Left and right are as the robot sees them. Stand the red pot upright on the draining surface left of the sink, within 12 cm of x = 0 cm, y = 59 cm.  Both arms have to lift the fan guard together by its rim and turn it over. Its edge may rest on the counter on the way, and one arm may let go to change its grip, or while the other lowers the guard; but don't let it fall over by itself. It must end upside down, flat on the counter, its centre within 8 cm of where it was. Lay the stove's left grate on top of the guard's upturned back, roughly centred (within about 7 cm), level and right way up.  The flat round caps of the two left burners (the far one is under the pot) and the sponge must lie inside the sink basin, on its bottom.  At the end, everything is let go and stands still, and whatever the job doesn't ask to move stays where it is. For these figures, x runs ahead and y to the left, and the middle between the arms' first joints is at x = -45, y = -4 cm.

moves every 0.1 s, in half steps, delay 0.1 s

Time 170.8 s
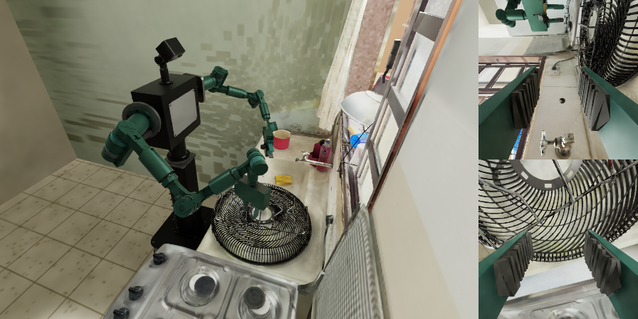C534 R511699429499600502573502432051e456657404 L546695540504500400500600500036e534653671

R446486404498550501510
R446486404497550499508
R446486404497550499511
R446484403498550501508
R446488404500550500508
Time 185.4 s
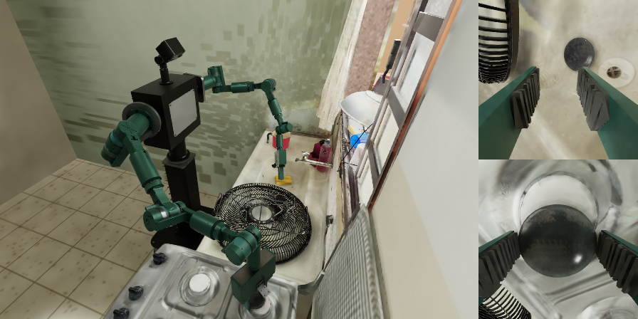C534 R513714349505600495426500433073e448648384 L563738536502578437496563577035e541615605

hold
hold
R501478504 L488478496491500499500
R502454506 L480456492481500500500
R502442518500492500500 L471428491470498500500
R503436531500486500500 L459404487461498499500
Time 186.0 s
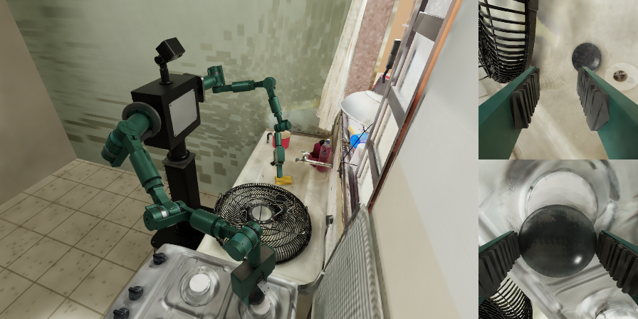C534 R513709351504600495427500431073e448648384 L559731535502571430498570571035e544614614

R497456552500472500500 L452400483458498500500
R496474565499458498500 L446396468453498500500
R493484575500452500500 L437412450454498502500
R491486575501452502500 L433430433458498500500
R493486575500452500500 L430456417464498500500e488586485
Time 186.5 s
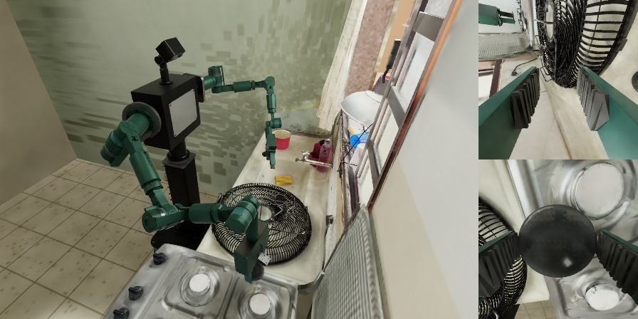C534 R513698368507600497458500409073e447651385 L544703523504533406500594533035e547624637

R496484578500450500500 L425472404469500503500e481592458
R495486580500450500500 L424482402473500501500
R496488582500452500500 L424480400472500499500
R498490584500452500500 L435488415475500501500
R503492584500452500500 L447490430479500501500
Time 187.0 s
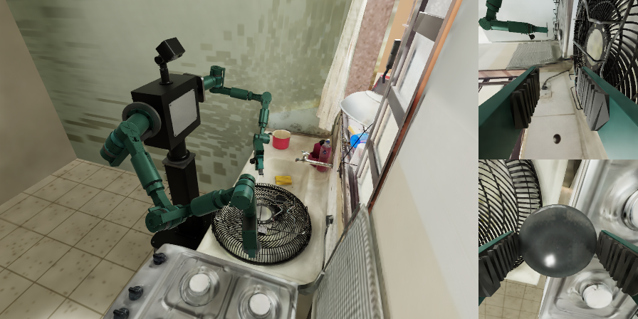C534 R512695388508600500498500400073e447654387 L527697500504509400500600509035e542642625

R503494590500450500500 L461492450487500500500
R506494593500450500500 L475494471494502500500
R507498597500450500500 L489498487
R511500600500450500500 L497500497e496512506
R513502602500452500500 Le499510509
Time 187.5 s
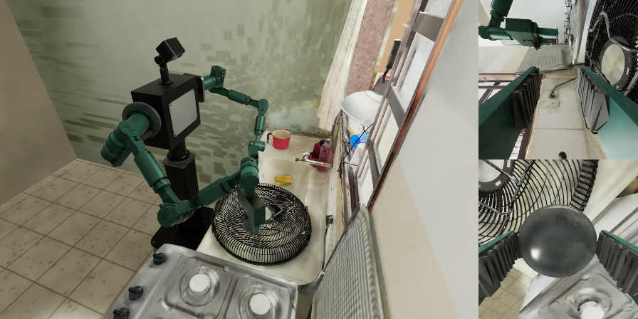C534 R513694413506600503544500410073e452656395 L520695491504500400500600500035e537649616

R515502605500452500500
R513504606500452500500
R513504606500450500500
R513504606500450500500
R515502605499452498500
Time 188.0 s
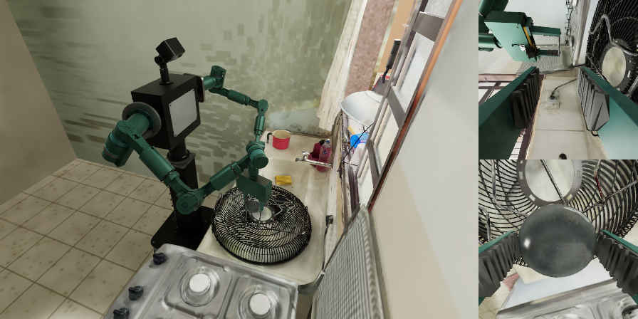C534 R516696443504600506583500444073e461654411 L519695491503500400500600500035e537650617

R514502603499452498500
R511504602500452500500
R511502596500456500500
R511502583500462500500
R508500559500474500500
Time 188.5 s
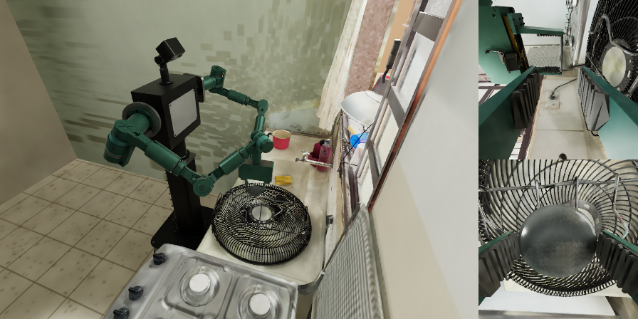C534 R519697467501600507598500479073e467651424 L519695491503500400500600500035e537650617

R504498535500484500500
R501500515500492500500
R501500504
hold
hold
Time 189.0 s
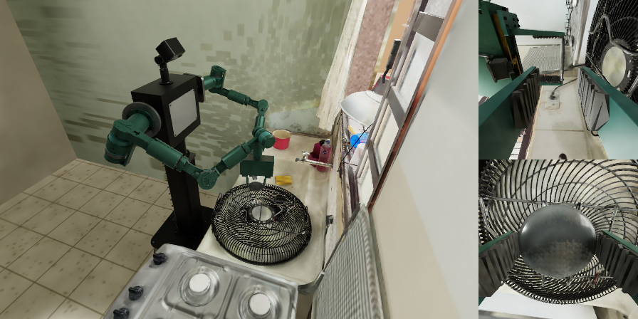C534 R520697473501600507599500490073e469649430 L519695491503500400500600500035e537650616

hold
L498502484
L497504469
L496502455
L500502447
L499500449
L498500452
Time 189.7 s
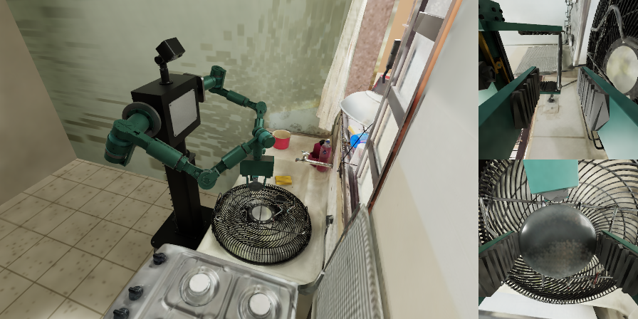C534 R520697473501600507599500490073e469649430 L520696481504500400500600500035e533651609

L499500467
L498500482
L499500492500500500464
L499498498500500500464
L500500500500500500474
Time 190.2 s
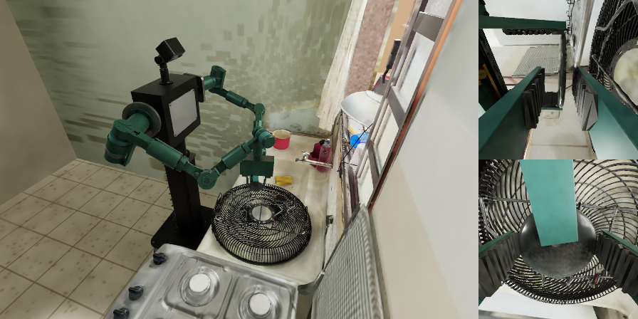C534 R520697473501600507599500490073e469649430 L520695475504500400500600500020e530651603

L500500500500500500485
L500500500499500503495
L500500500499500503495
L500498500501500502495
hold
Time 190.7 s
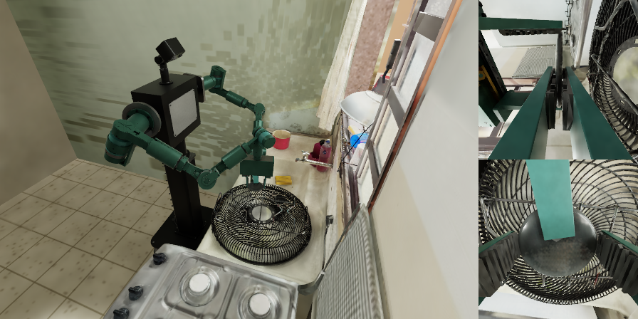C534 R520697473500600507599500490073e469649430 L520696475504500400501600500006e530651603

hold
hold
hold
R500500500500500500514
R500500500500500500507
hold
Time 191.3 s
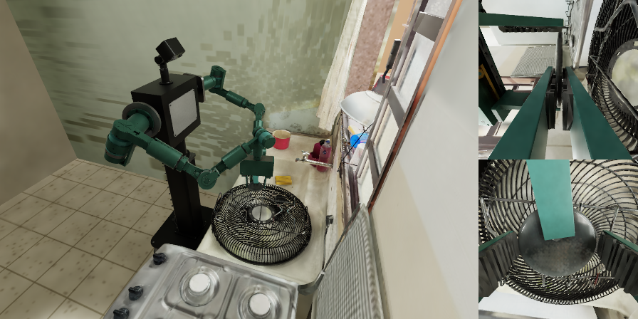C534 R520697473500600507599500490079e469649430 L520696475504500400499600500006e530651603

hold
hold
hold
R498478494
R496458489
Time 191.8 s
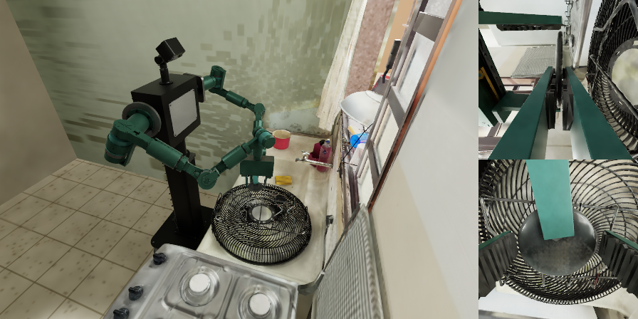C534 R519696473500600507599500490079e469648429 L520696475504500400500600500006e531651604

R489456474 L512504521504500501495
R482458462 L524506542507500502495
R469468437 L544510576513498502495
R459478415 L554514597519498500495
R453478400 L566514608521500499495
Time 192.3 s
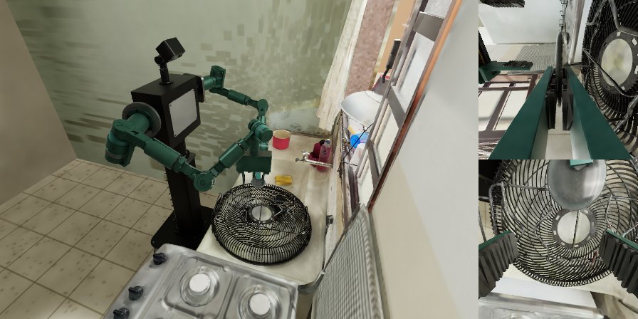C534 R515685463502600507600499491079e468645421 L525697486504508400499600508005e537646614

R448482396 L566514612520500501495
R455484410 L568512614521498499495e531458610
R463486426 L568514614521498499495e522458609
R475490449 L567516616522500501495
R485496471 L564514613521500499495
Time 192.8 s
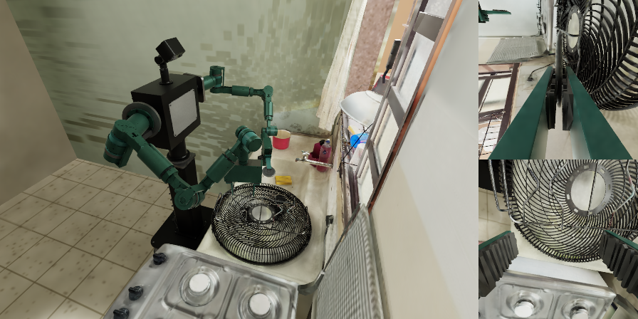C534 R503680439501600507599499489079e461648402 L543702519503529404498596529005e546631641

R493500486 L567512614521500499495
R498500494 L567512614521500499495
L566528600523500498495e500446534
L564548594527500499495
L554576568530500500495
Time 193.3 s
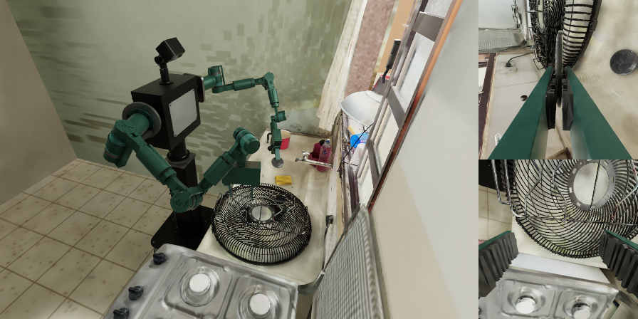C534 R502680438501600507600499490079e459648400 L558709545503547412497588547005e548618651

L547592543530500500495
Re496490489 L533614516532502499495
Re498490488 L526624495532502501495
L519626489530502502495
L516620486528502501495
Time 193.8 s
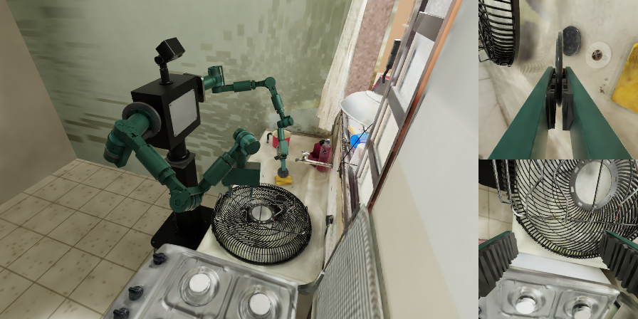C534 R502681437501600507600500490079e459647399 L571740552503572430496570572005e547622630

L509592484517502500495
L505570483506502500495
L504548488
L499534492
L499516496
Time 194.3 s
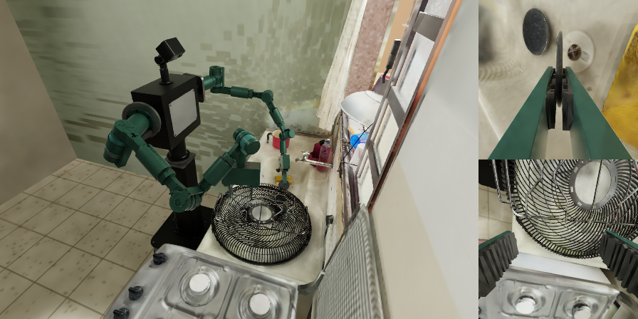C534 R502681437501600507600500491079e459647399 L572757549502577437496563577005e542636615

L499504498
hold
hold
L500500500500500500531
L500500500500500500531
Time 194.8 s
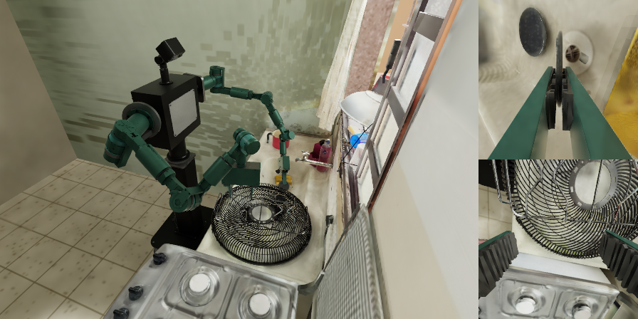C534 R502681437501600507600500491079e459647399 L572758549502577437496563577009e541638614

L500500500500500500524
L500500500500500500512
hold
hold
hold
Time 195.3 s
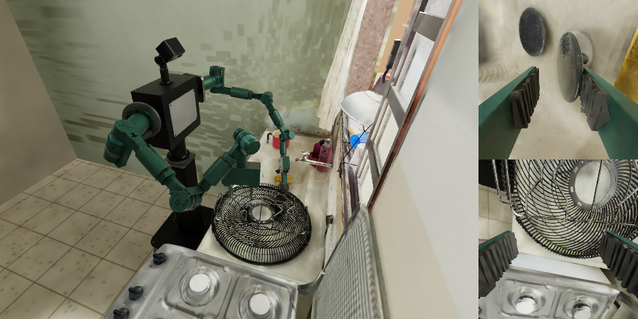C534 R502681437501600507600500491079e459647399 L572758549502577437496563577036e542637615

hold
L500478511
L499456522
L503422533
L500400540
L498390537493500498521
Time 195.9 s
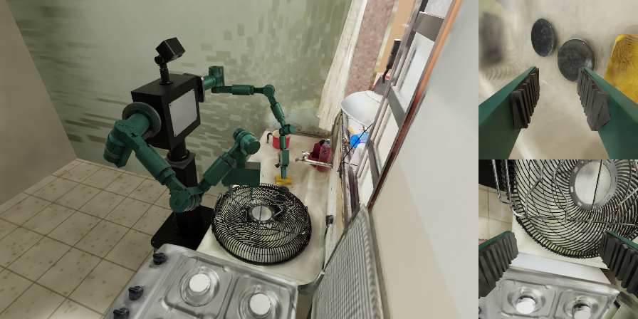C534 R502681437501600507600500491079e459647399 L571743555501577436496564577036e545623622

L490392531489500498521
L486406526487498500530
L490420519489498500519
L492446513493500498515
L496466508495500498506
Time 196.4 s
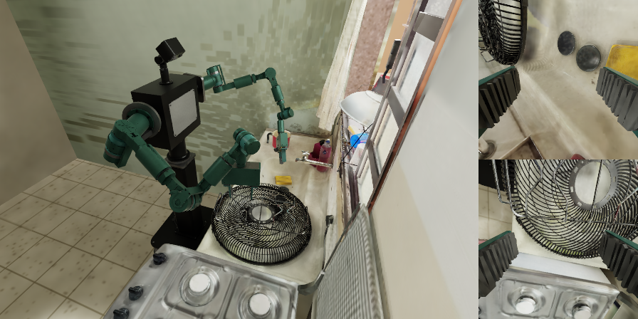C534 R502681437501600507600500491079e459647399 L568722561502571430497570571075e548605638

L497484503
L500496500
hold
hold
hold
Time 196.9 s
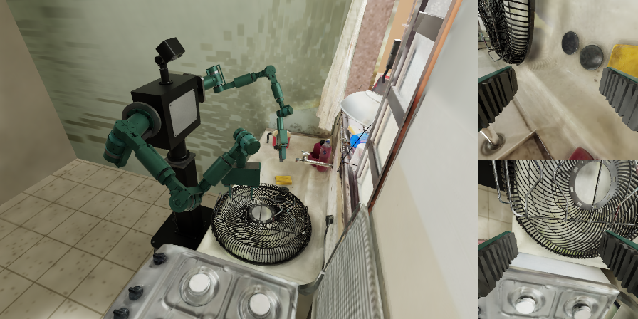C534 R502681437501600507600500491079e459647399 L568719562503570429497571570079e548603641

hold
hold
hold
hold
hold
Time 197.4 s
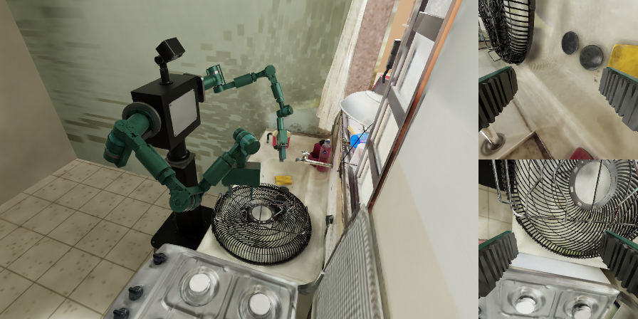C534 R502681437501600507600500491079e459647399 L568719562503570429497571570079e548603641

hold
hold
hold
hold
hold
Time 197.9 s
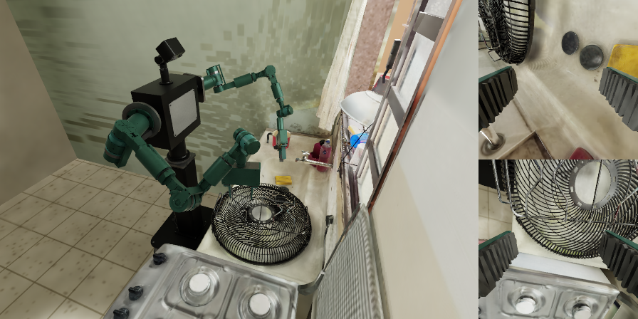C534 R502681437501600507600500491079e459647399 L568719562503570429497571570079e548603641

done
